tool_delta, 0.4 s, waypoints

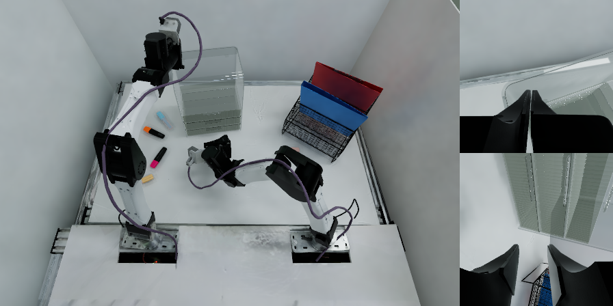R -23 872 531, -19 39 90, 2 -92 40, 32. L -180 626 746, 18 26 95, 98 0 -19, 0. Camera 965, 0 88 48, 100 0 0

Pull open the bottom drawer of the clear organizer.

R516473535485493494499 L487500502500496500500
